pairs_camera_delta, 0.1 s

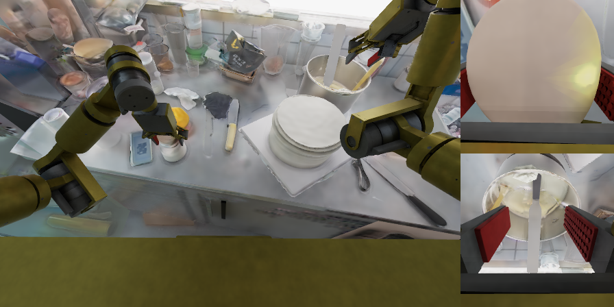R 378 -272 574, 3 8 100, -99 -13 4, 55. L -212 -39 695, -3 38 92, 100 3 2, 77. Base. Head 0 57. Camera 657, 3 -54 -84

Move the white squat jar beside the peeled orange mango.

R: position x=+0 y=+0 z=+0 rotation rx=+0.0 ry=-0.1 rz=-0.1 grip=-1 | L: position x=+1 y=+4 z=+5 grip=-3 | base forward=+0 left=+0 turn_left=+0.0
